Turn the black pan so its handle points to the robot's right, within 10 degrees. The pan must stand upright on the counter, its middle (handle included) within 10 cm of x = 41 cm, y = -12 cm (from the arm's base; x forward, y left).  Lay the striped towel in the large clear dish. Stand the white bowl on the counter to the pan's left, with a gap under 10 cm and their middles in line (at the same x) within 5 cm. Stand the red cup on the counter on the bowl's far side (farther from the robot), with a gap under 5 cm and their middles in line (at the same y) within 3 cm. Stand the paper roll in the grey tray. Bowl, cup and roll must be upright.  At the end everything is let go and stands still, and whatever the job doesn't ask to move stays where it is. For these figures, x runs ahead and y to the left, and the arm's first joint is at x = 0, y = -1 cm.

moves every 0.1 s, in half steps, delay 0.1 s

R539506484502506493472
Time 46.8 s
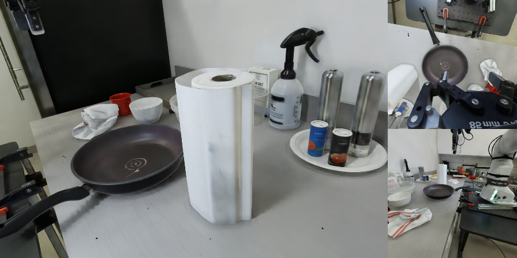C526 R419508385495600507429491570088e321420319

R579510467505512488472
R625516447508518481476
R655522430508522475486
R671526422507522474500
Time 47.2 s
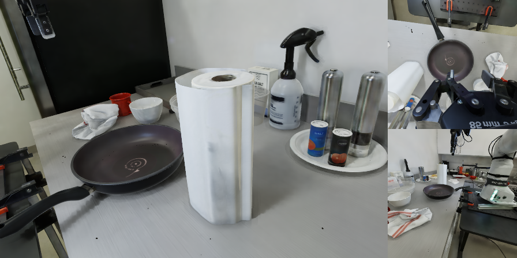C526 R432509380504599512435493576060e324418321

R678524421507522474500
R681524421505522475500
R684522422505522475500
R684524422504522473500
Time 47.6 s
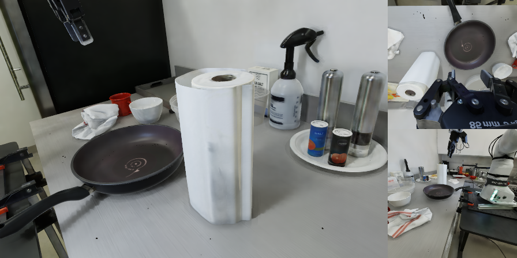C526 R456512369520597517445497583060e335413327

R685524423505524475500
R685524429508524475500
R687524432508524475500
R689524434507522474500
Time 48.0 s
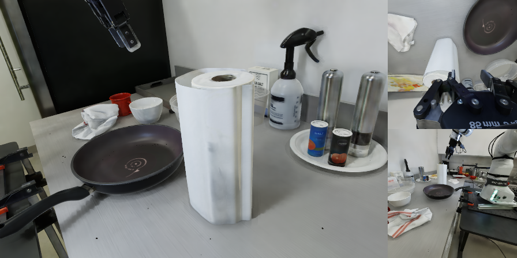C526 R481516358535592519457498590060e352410334

R689524434504522473500
R643518450499514480500
R633514454496514483500
R628510457498514481500
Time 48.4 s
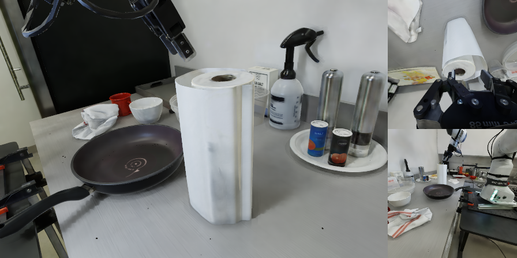C526 R502519350546587519467497594060e370411343

R599504466497510484500
R569502474495504488500
R540500483495502494500
R524494488496500495500
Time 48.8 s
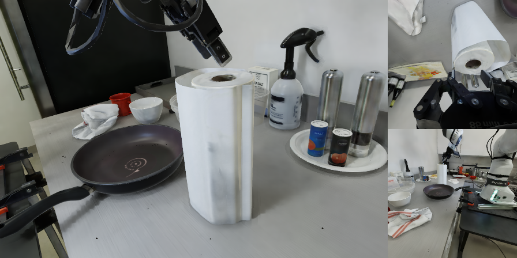C526 R512521347551585517471499596060e379414351

R516490492
R512488493
R509492492
R506496495
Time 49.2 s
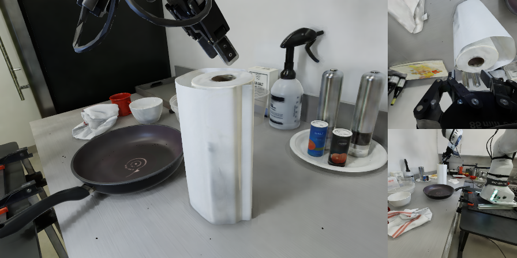C526 R514520346552584516471500596060e380414352

hold
hold
hold
hold
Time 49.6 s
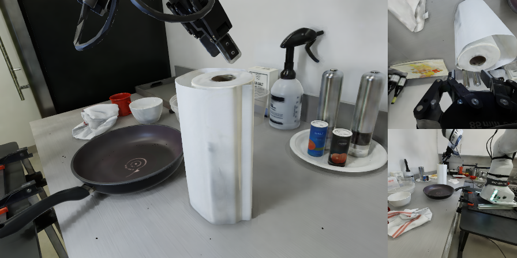C526 R514520345552584516470500596060e381415352

hold
hold
R507522502
R514542501
R517556502
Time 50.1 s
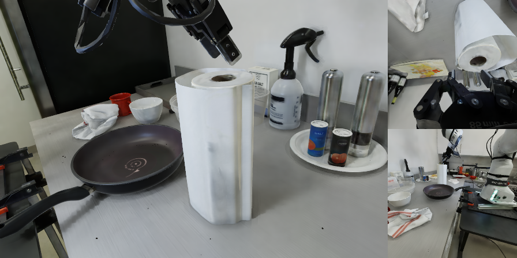C526 R514521345553583516471500596060e382415353

R520562502
R518562503
R518556503
R518552503
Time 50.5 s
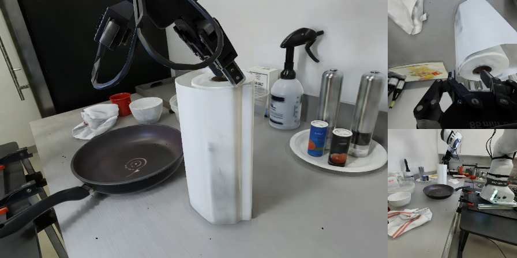C526 R516531346552584516471500596060e388419357

R518550503
R513534503
R510520502
R507506502
